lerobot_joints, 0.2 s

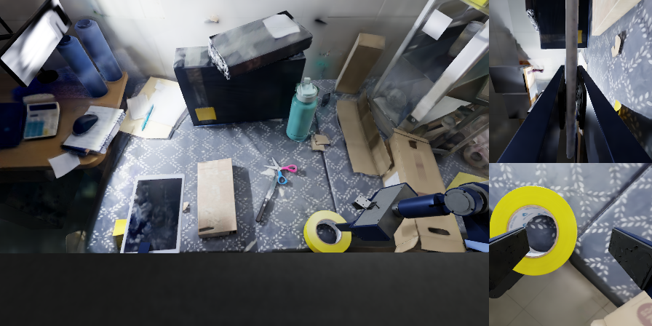R joints -106 65 104 -133 44 102 -33, 357 -313 103, 24 25 -94, 71 -71 0, 85. L joints -43 -67 145 -87 135 80 -42, 262 264 127, 100 -7 -2, -2 0 -100, 7. Torso joints 571. Base. Head 0 57. Camera 120 2 776, 54 0 -84, 0 -100 0
{"right_j1.pos": -106.5, "right_j2.pos": 65.3, "right_j3.pos": 104.4, "right_j4.pos": -133.3, "right_j5.pos": 43.8, "right_j6.pos": 101.6, "right_j7.pos": -32.8, "right_grip.pos": 99, "left_j1.pos": -43.2, "left_j2.pos": -67.1, "left_j3.pos": 145.5, "left_j4.pos": -86.5, "left_j5.pos": 134.9, "left_j6.pos": 79.8, "left_j7.pos": -42.4, "left_grip.pos": 9, "t1.pos": 570.8, "forward.pos": 0.0, "left.pos": 0.0, "turn_left.pos": 0.0, "pan.pos": 0.0, "tilt.pos": 57.1}

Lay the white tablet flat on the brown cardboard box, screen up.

{"right_j1.pos": -106.5, "right_j2.pos": 65.1, "right_j3.pos": 104.4, "right_j4.pos": -133.4, "right_j5.pos": 43.7, "right_j6.pos": 101.6, "right_j7.pos": -33.0, "right_grip.pos": 100, "left_j1.pos": -43.2, "left_j2.pos": -67.1, "left_j3.pos": 145.5, "left_j4.pos": -86.5, "left_j5.pos": 134.9, "left_j6.pos": 79.8, "left_j7.pos": -42.4, "left_grip.pos": 0, "t1.pos": 570.8, "forward.pos": 0.0, "left.pos": 0.0, "turn_left.pos": 0.0, "pan.pos": 0.0, "tilt.pos": 57.0}
